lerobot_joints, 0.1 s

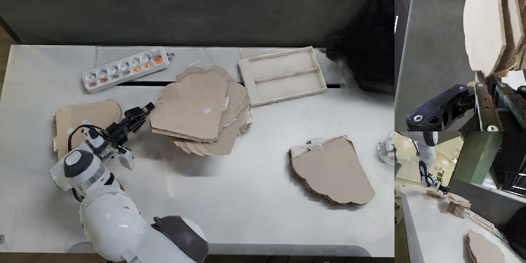R joints 51 61 -6 -76 -80 95 46, 658 312 166, 68 -73 -9, -6 6 -100, 9. Camera 255 167 1193, 30 0 -95, 0 -100 0
{"j1.pos": 50.6, "j2.pos": 61.3, "j3.pos": -5.6, "j4.pos": -76.3, "j5.pos": -79.5, "j6.pos": 94.9, "j7.pos": 46.1, "grip.pos": 10}

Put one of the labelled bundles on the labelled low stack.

{"j1.pos": 50.7, "j2.pos": 60.5, "j3.pos": -5.7, "j4.pos": -76.9, "j5.pos": -79.8, "j6.pos": 94.6, "j7.pos": 46.0, "grip.pos": 0}
